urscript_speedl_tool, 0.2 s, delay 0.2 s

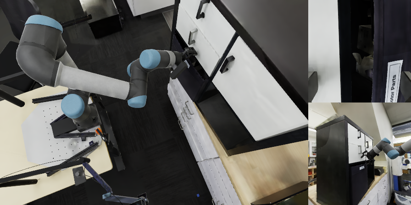R 172 861 531, 70 62 36, -55 79 -29, 85. Camera 1231, -1 94 33, 100 1 0

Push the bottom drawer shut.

speedl(in_tool([-0.001, -0.001, 0.001, 0.00, 0.00, 0.00]), a=5)
rq_move(1)
